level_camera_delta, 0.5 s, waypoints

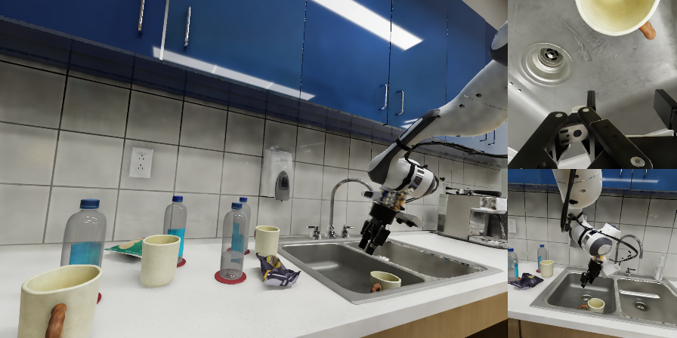R 417 206 748, -37 93 6, -13 1 -99, 59. Camera 271, -1 -6 100, 100 -8 0

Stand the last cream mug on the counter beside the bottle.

R582525534496517487494
